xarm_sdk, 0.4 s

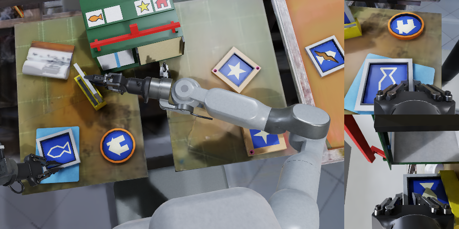R 519 189 119, 34 94 1, 0 1 -100, 24. L 285 329 17, 8 -57 -82, -99 -14 -1, 13. Camera 112 5 1153, 24 -4 -97, -18 -98 0
right.set_servo_cartesian([519.1, 189.5, 118.6, -89.3, 0.1, -19.7])
right.set_gripper_position(227)
left.set_servo_cartesian([285.5, 328.7, 16.5, -179.6, -35.3, -82.3])
left.set_gripper_position(122)

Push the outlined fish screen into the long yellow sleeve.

right.set_servo_cartesian([523.5, 166.6, 119.7, -89.3, -0.1, -19.7])
right.set_gripper_position(237)
left.set_servo_cartesian([285.5, 329.7, 36.5, -179.9, -35.3, -82.0])
left.set_gripper_position(0)
